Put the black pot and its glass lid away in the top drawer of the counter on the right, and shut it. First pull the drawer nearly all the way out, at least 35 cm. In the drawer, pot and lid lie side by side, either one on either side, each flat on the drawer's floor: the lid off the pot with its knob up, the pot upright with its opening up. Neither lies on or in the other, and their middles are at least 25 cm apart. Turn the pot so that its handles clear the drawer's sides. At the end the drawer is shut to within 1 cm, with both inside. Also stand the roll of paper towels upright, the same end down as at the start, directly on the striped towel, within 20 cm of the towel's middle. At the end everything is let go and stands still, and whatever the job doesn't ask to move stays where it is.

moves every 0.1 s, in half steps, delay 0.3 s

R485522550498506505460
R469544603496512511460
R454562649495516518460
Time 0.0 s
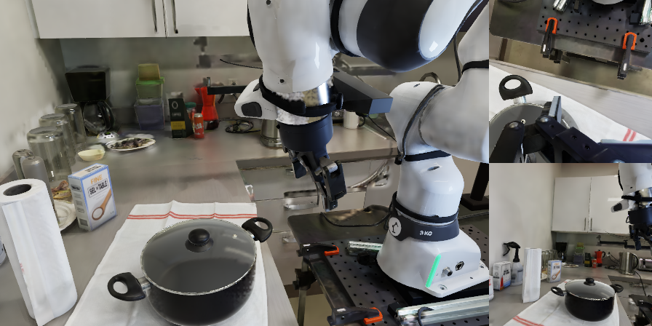C524 R524572374523593529537519409087e611467403

R454572673491516519466
R457572676490516522476
R458572673490516522486
R461570670493514523495
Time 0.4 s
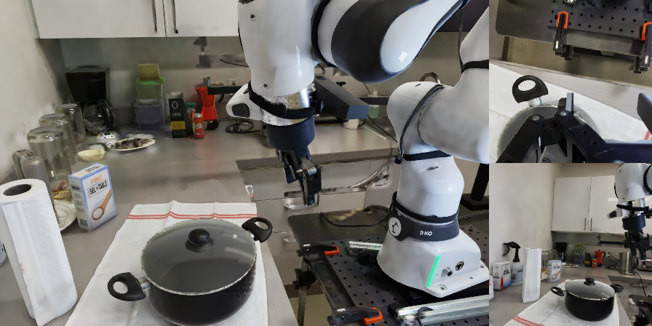C524 R518577388521594526530519407059e610467402

R463574669494514520500
R472578670495512518500
R479582671496510515500
R491586672498508514500
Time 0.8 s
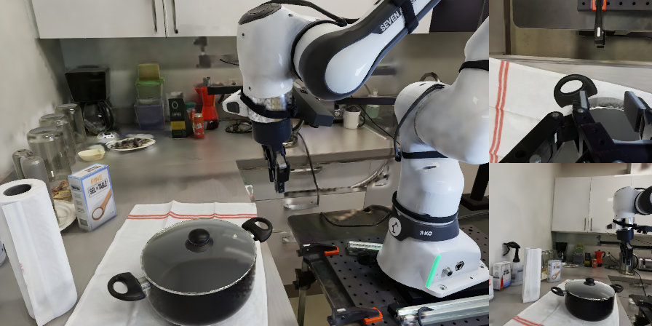C524 R510589417511598519517517403040e607466401

R499588673499506512500
R513590673501504508500
R523590676503502507500
R538590676507498506500
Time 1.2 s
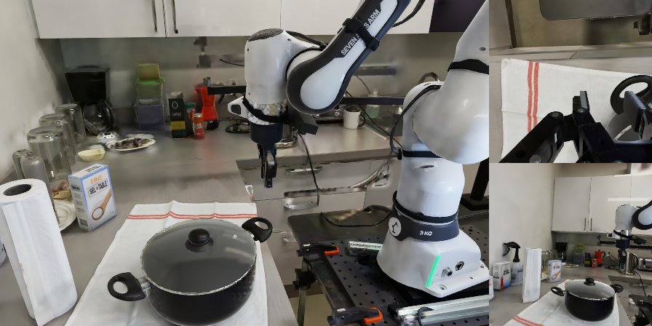C524 R509601442503599516509515402040e594464404

R550592674508496503500
R568592669511492500500
R579592664511492500500
R587590658511490500500
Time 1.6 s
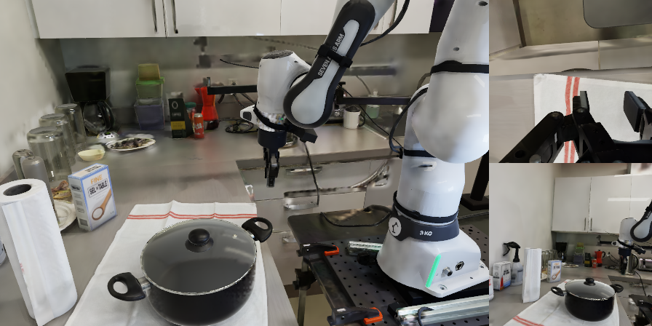C524 R513611464498599516505516401040e580464411

R594590653513488499500
R596590650512488497500
R597590647513488499500
R591586652513490501500
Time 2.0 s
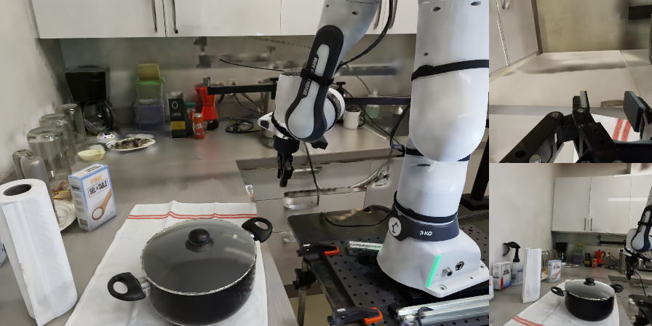C524 R526623487497598520508521402040e565470424

R586584657516490502500
R578582662518490501500
R571580667521490502500
R559574675524492505500
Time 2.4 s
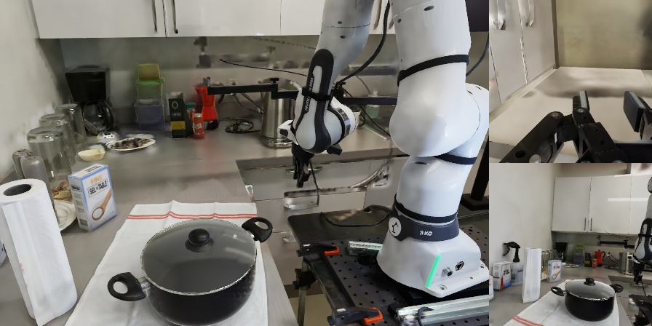C524 R545636511497596527512528405040e562482444

R551570681528492505500
R543564687531494506500
R537560689534496507500
R522550685534498509500
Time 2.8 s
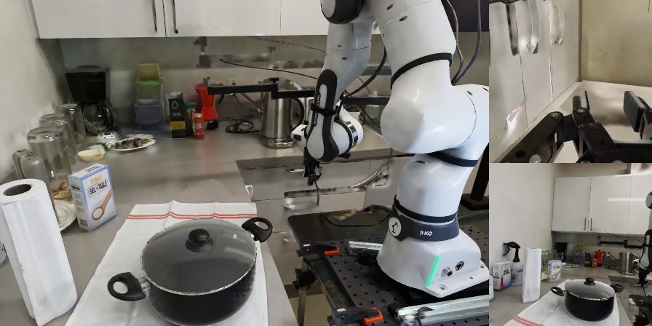C524 R557646535496593538513538408040e565496460

R511542679534498509500
R495532668533500510500
R485522660533502512500
R483516615525502511500
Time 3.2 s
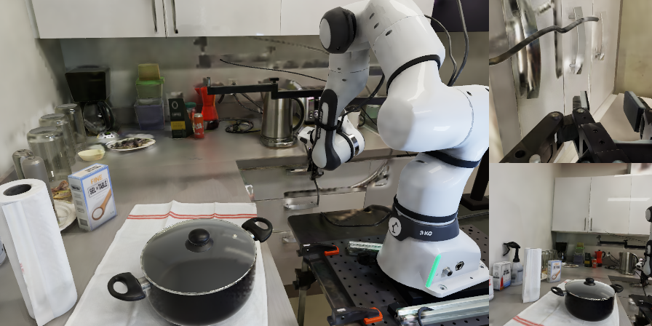C524 R563651557494586550511551414040e568510470

R486512572517502508500
R490508537510502507500
R494502522507504506500
R498498514504504505500
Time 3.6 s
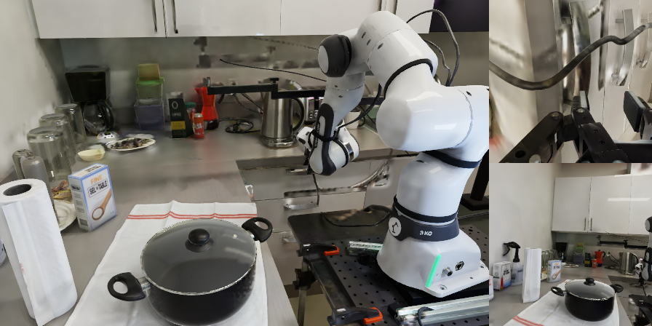C524 R562654576492579561511562422040e570524476

R499496512504504505500
R499498507
hold
hold
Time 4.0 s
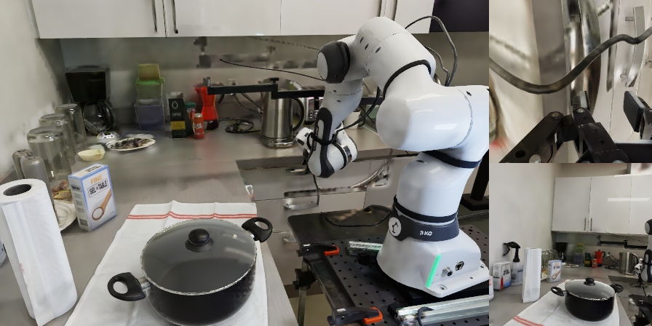C524 R561655579491577563510564424040e570528476

hold
hold
hold
hold
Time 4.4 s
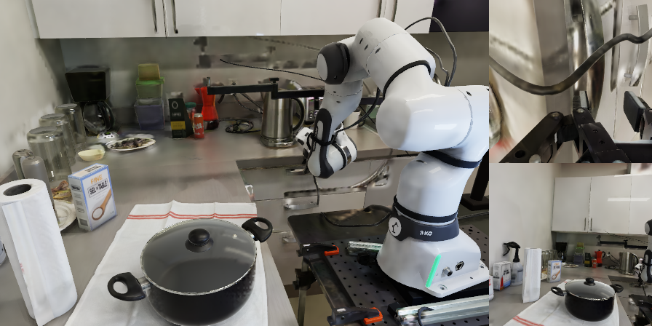C524 R561655580490576564508565424040e570528477

R501520517504500500500
R500540535509500500500
R499556546512498501500
R497564552513498501500
R497560552511498500500
R495552553508498499500
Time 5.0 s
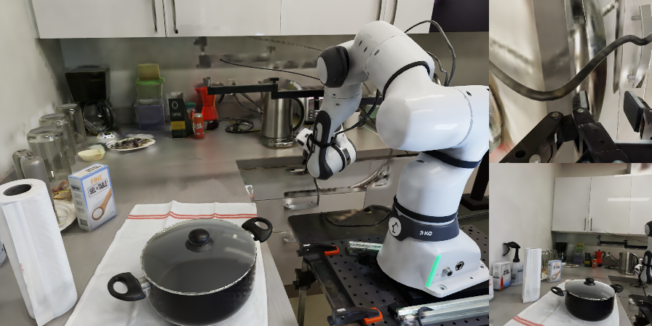C524 R561658583490575566507566425040e570533477

R493534543506496499500
R496518530
R497510519
R499504512
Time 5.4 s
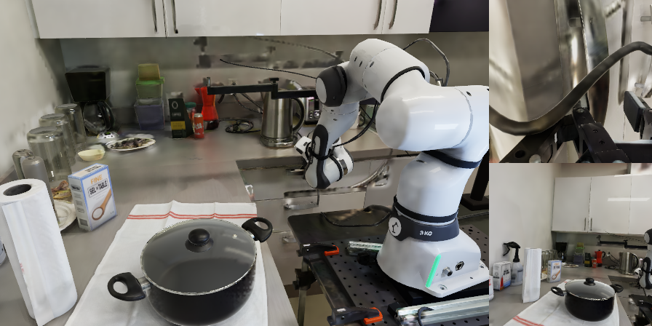C524 R561666588489572569506570428040e571544478

R498502505
R497504503
R498504501
hold
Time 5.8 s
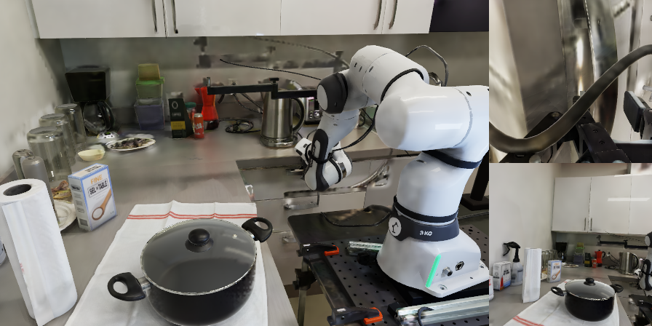C524 R561667591489570570506571430040e572548479

hold
R500500500498498496460
R502500499499500498460
R501500497499500498463
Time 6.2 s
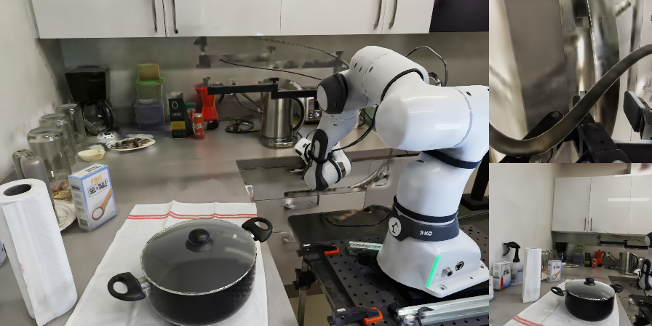C524 R561667591489571569506570429039e572548479

R501500497499500498473
R501500497499500498475
R501500497499500498475
R501500497499500498475
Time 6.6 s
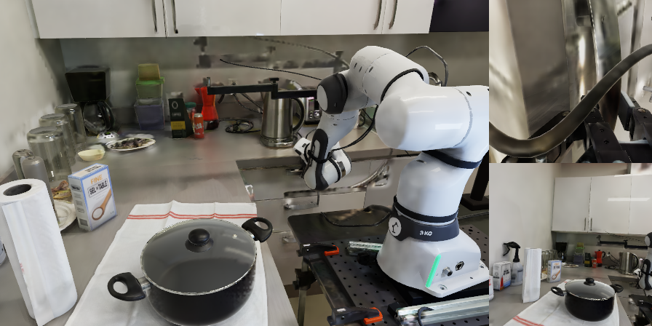C524 R560667591489571569507570429025e572548479

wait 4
R506502478495500498490
R508502459488500497490
R514502417478500494490
R520504377467500495490
R527504342460500494490
R530504319454502494490
R532504305451504493490
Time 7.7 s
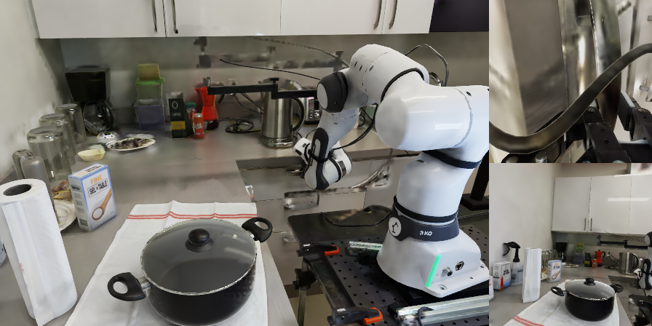C524 R561667588490574567508568427025e572544478

R533506296448504492490
R534506293447504495490
R533506291447504495490
R533506291447504495490
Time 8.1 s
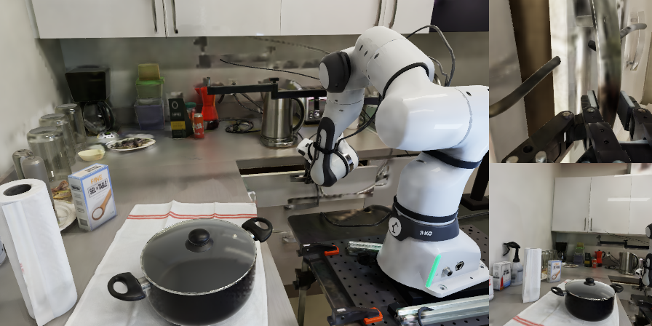C524 R563667573492583556511556418025e572532478

R534506293449504494490
R532506294451502493490
R533506296451502493490
R531506298451502493490
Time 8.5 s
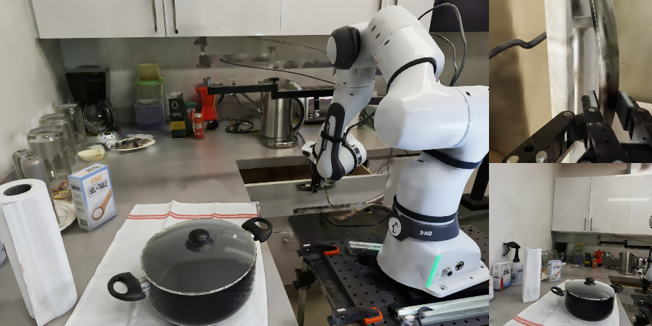C524 R567667548495593536512536407023e577517474

R530506301452500495490
R531506303454500494490
R530506305454498494490
R527506318458498494490
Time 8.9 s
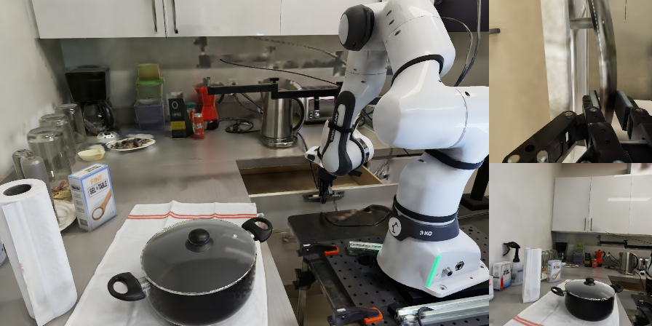C524 R571667529498598519511519402021e582508471

R526506331463496496490
R520504362473496499490
R515504391480498500490
R509504426487498499490
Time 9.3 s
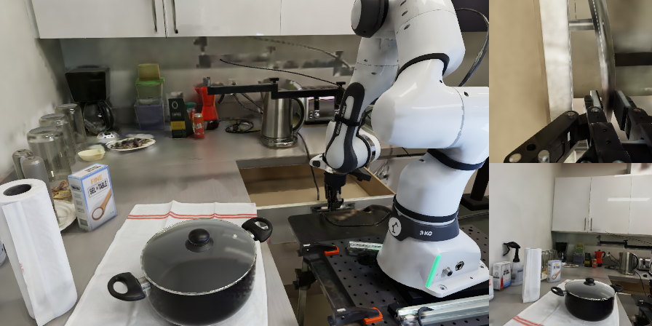C524 R574667506502600499510499401018e587502468

R506504454492498501490
R500500500500500500490
hold
hold
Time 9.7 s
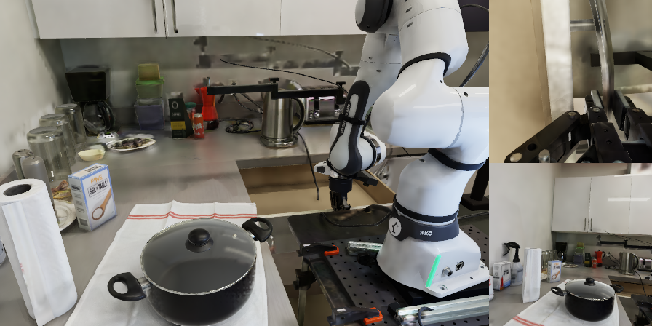C524 R576667495503600492510491401017e588500466

hold
R500500500500500500516
R500498500500500500516
R500498500500500500516
R499498503500500500508
R496460506
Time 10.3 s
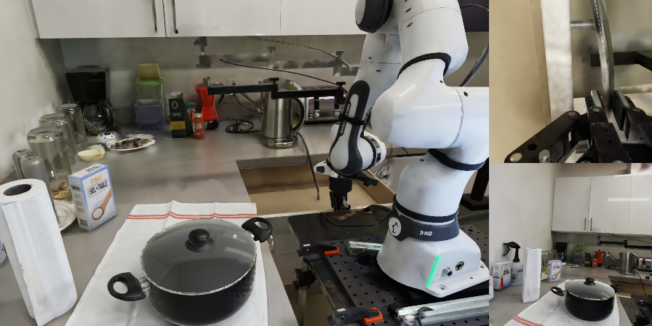C524 R576667494503600491510491401024e588500466

R495422509
R462388508506502504500
R433362501510506509500
R389364492516508512500
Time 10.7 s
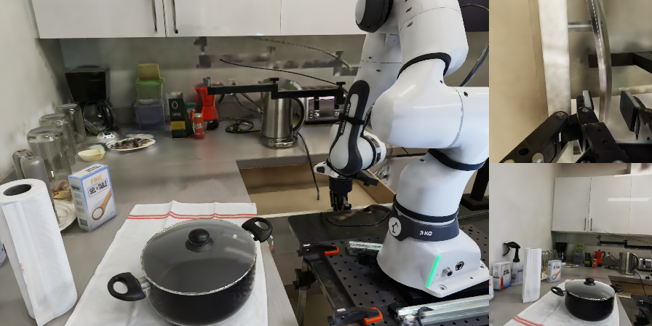C524 R576667494503599491511490401033e588498465

R362376480519510513500
R346390467522510515500
R336400465522512516500
R337404456522510515500
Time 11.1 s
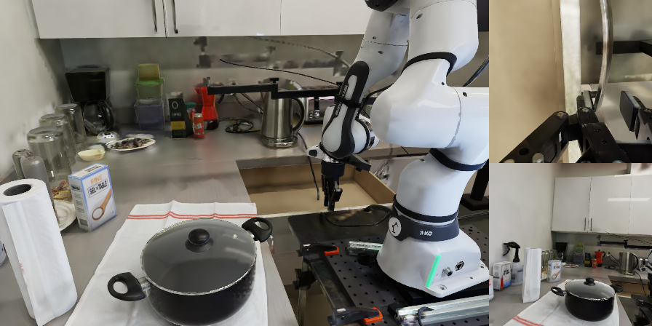C524 R565652497499600495511496401033e588488457

R340404450518508512500
R348402438517504508500
R353398429515500504500
R364398414511494500500
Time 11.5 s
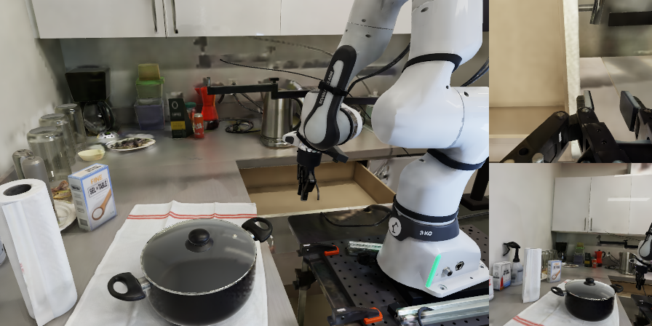C524 R536638490491600505510506401033e578478445

R376400402507490495500
R388402390505486491500
R398404383502484490500
R410406374501482493500
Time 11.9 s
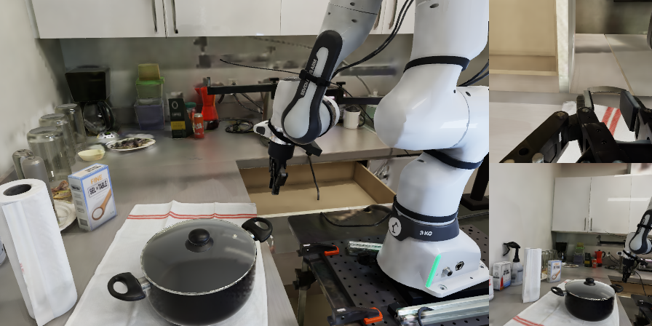C524 R512625477489599508517510402033e570472431

R418410368500480496500
R424412363497480499500
R429414359497480503500
R434416354494480507500
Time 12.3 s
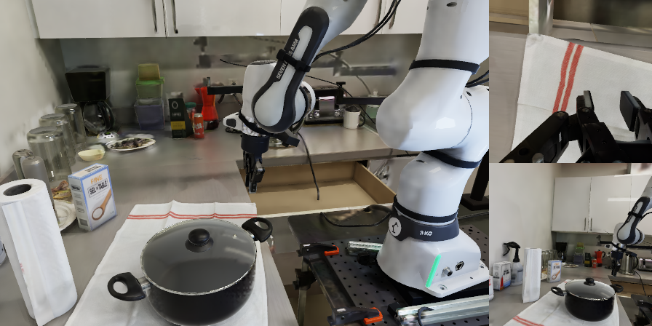C524 R496613457492600505527507404033e568466413

R437416351492482512500
R441418347491484515500
R444420343488484518500
R449424339487484519500
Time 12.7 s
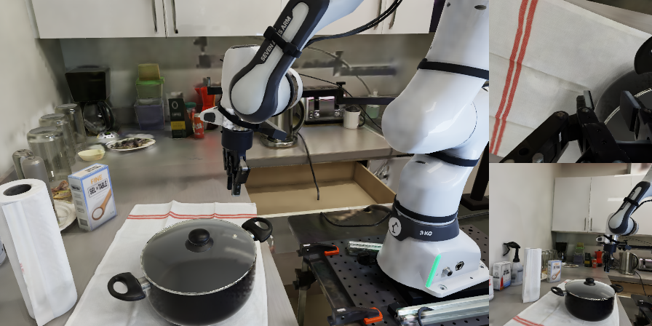C524 R485603433491600500538503407033e572464396

R453424337487486521500
R468444392489492516500
R482462444494496511500
R491478489496500506500
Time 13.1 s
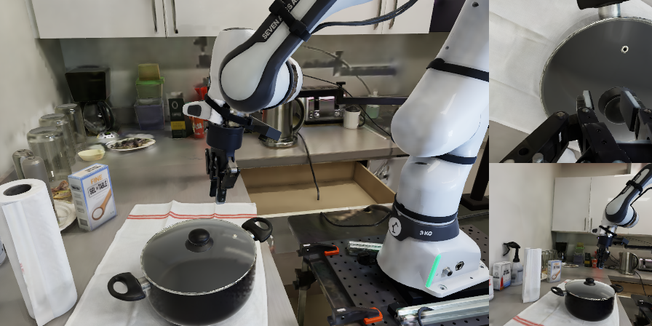C524 R478595411484598493545501411033e578464386

R496488506
R496492506
R495492502
R496494500
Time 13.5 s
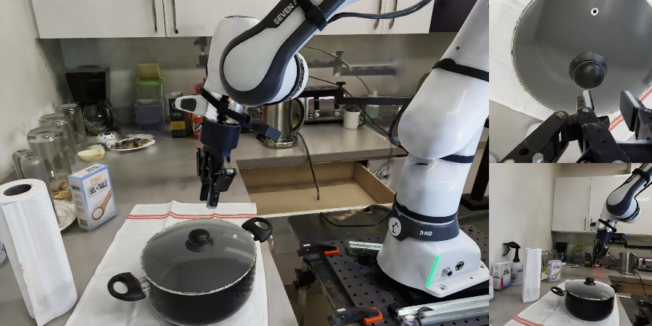C524 R475590400480597490548501413033e584464382

R497494499
R497494499
R497494499
R497496499
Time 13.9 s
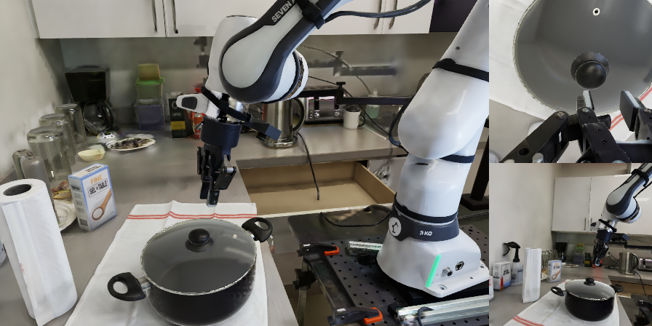C524 R475589400479597489548500412033e584464383

hold
hold
hold
hold
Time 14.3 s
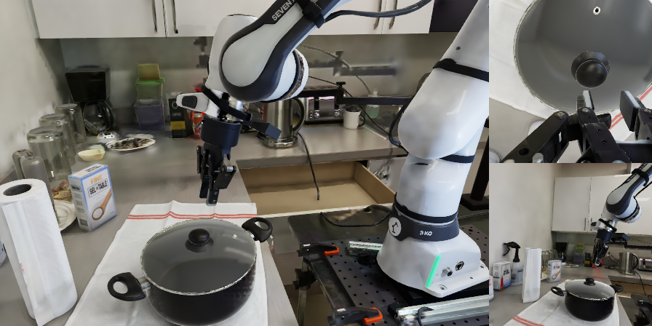C524 R475589401479597489548501412033e584464382

R490544498494502511535
R483588496486502523535
R479614498489502525532
R485630505492502517523
R484620503498500505513
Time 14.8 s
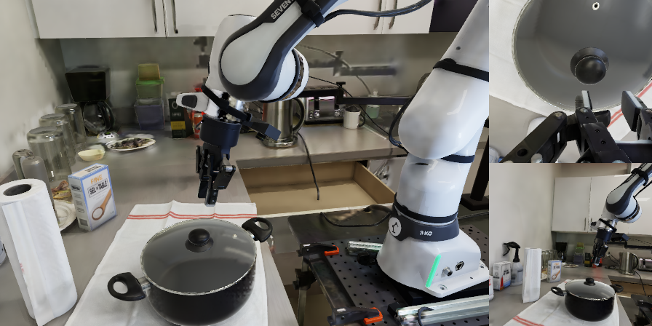C524 R473590399473595485547500412045e581464385

R478602501
R474568501
R477540502
R483522505
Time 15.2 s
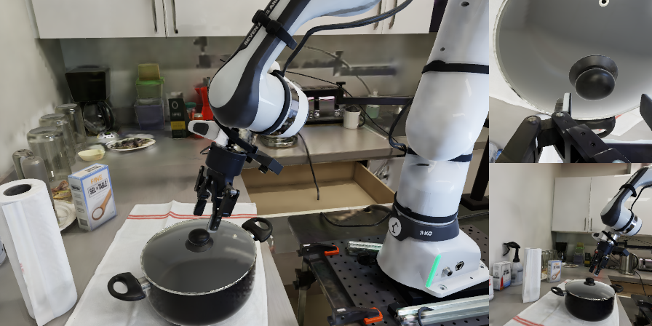C524 R472604398466592481547499412068e570464395

R490512507
R492508508
R495508509
R498510505
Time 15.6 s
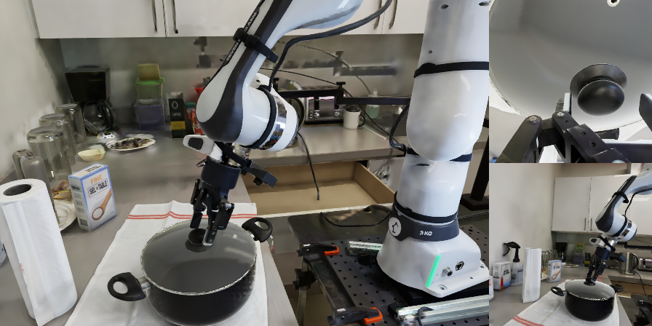C524 R470610398467592480548498412067e562466401

R499510503
R499506503
hold
hold
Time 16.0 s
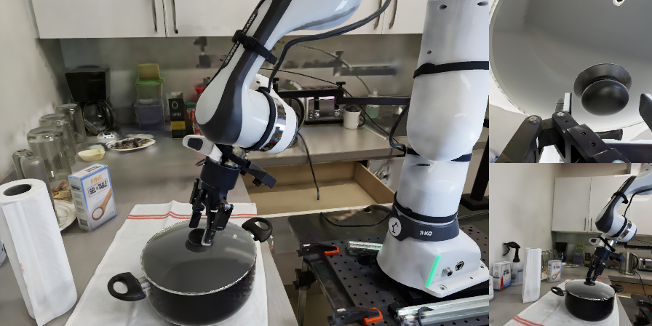C524 R470610398466592482547500412067e561467401

hold
hold
hold
hold
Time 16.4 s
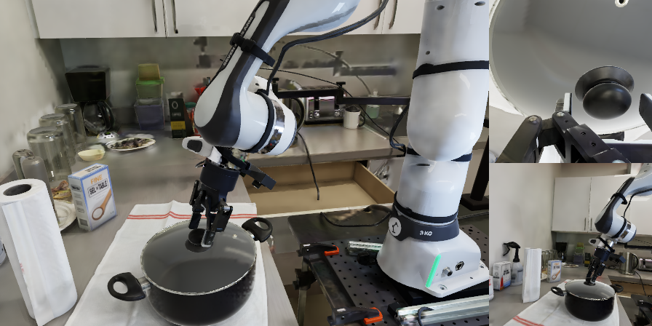C524 R469611399466592482547500412067e560467402

R502498499500500500460
R502498499500500500460
R502498499500500500460
R502498499500500500460
R502500499500500500460
R502500499500500500460
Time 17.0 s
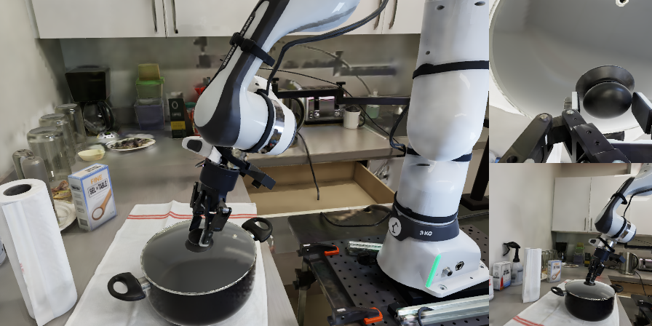C524 R469611398466592482547500412051e560467402

R502500499500500500460
hold
hold
hold
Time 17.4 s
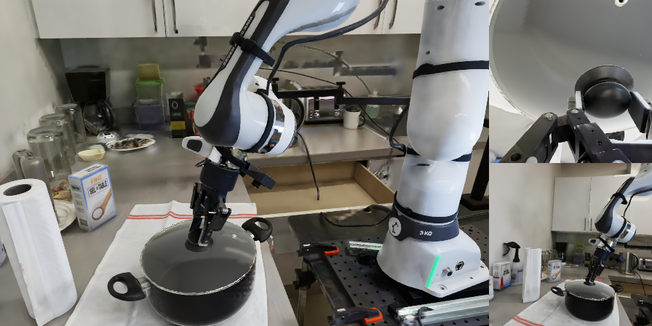C524 R469611398466592482547500412048e561467401

hold
R502460505500502500490
R502420510500504500490
R505416566500528500490
R509422620501554502490
R518444669503572501460
R523468691502580499460
R528486697502582499460
R528496693502584499490
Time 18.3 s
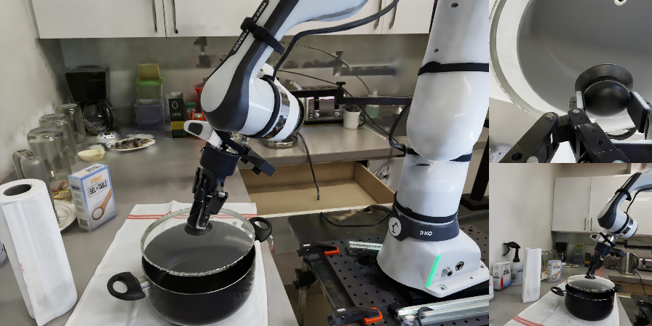C524 R469602411463592488529500404046e567465399

R538506686500584500490
R545514681500582500490
R561522674501580502490
R573528671501578502490
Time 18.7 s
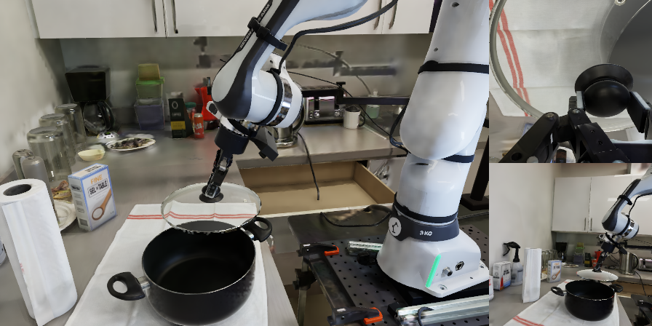C524 R474602437462592503493500400046e568465402

R588534660501574502490
R598538654501572502490
R607542643503566501490
R610544635503562501490
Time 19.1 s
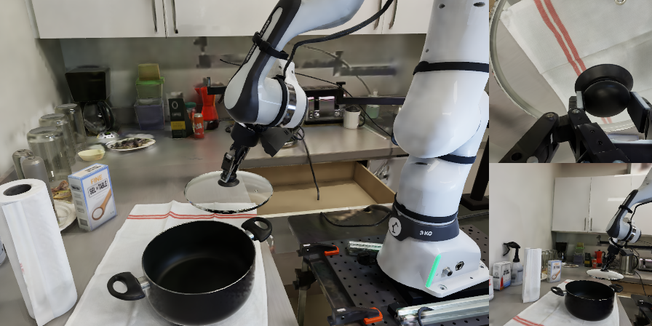C524 R485606463467593518454500411046e566466410

R609546629503556503490
R608546627502552504490
R606548626502548505490
R602548623502544505490
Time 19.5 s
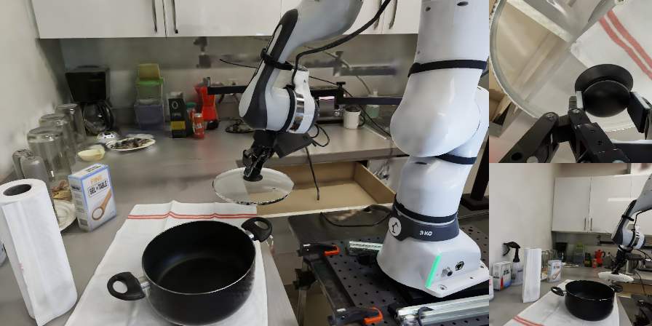C524 R506614486477593529425502434046e564470422

R597548621502542505490
R595550616503540507490
R595550616503536507490
R597552617504536505490
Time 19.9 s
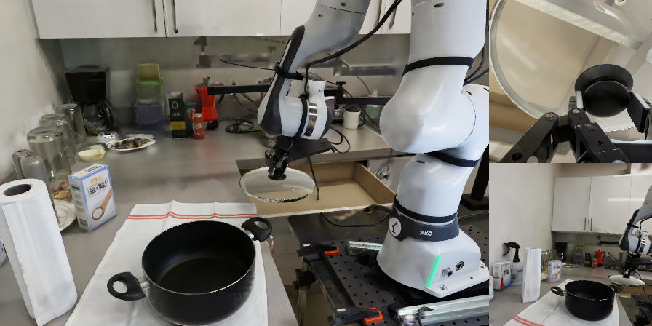C524 R527622503485593533412503453046e566474435

R601554615504534505490
R601554615504532505490
R600554613505530507490
R605556614504530505490
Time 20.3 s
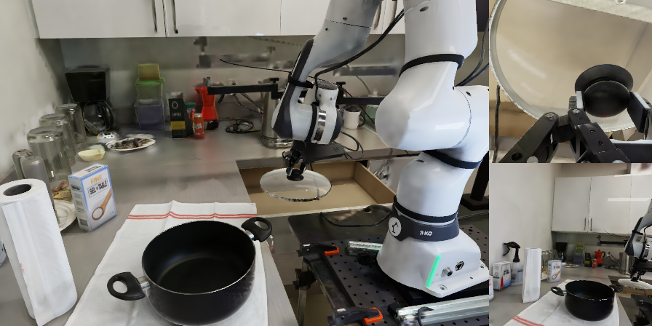C524 R544630517491593535405502470046e571481447

R570538585504522505490
R532522558504514505490
R499506533504506505490
R483496521504504505490
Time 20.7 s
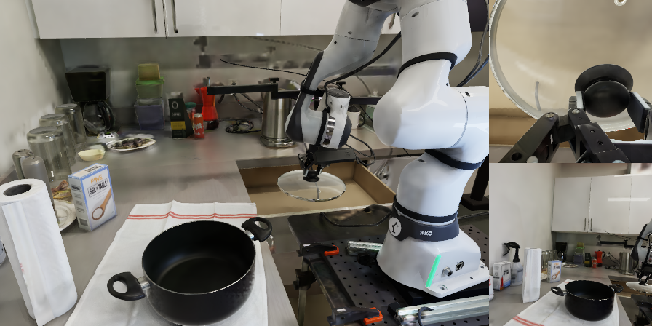C524 R562638531496593536401503484046e576488456

R483490516504502505490
R485490515504502505490
R490492513
R497494508
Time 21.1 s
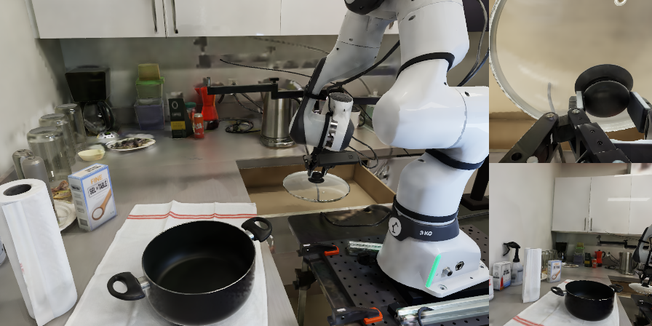C524 R563640533497593537401502486046e578491460

R502496504
hold
R504500498
R504500498
